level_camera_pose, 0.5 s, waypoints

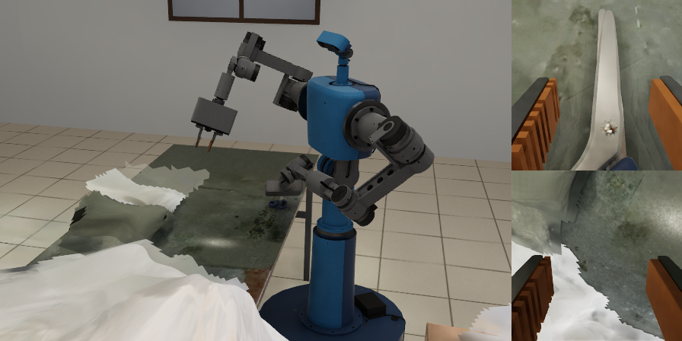R -177 597 1879, -34 90 -29, 92 37 8, 36. L 102 876 2129, -3 56 83, 100 -1 4, 35. Camera 904, 0 34 94, 100 0 0
R456649720466590471592537508036 L525719782497556583600499504035

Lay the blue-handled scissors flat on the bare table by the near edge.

R456650720466590472592537508035 L526696769497556583600501503034
